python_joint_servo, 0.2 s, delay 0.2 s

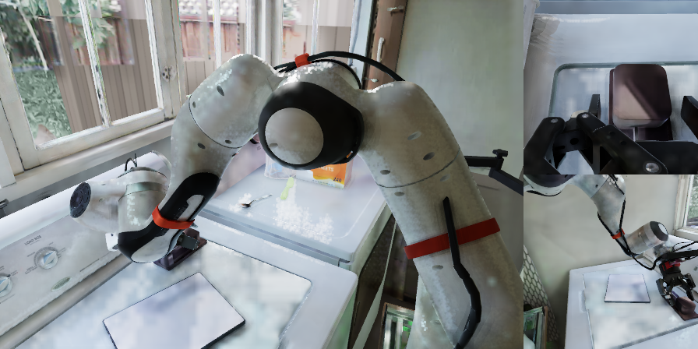R joints 6 32 -7 -102 -45 115 -52, 608 -154 37, -13 -70 -70, -98 19 0, 77. Camera 130 475 606, 34 -83 -44, -93 -38 0
arm.servo_j([0.110, 0.561, -0.116, -1.787, -0.792, 2.009, -0.908])
arm.gripper.move(0.077)

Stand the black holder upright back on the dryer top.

arm.servo_j([0.109, 0.556, -0.115, -1.790, -0.790, 2.007, -0.911])
arm.gripper.move(0.078)
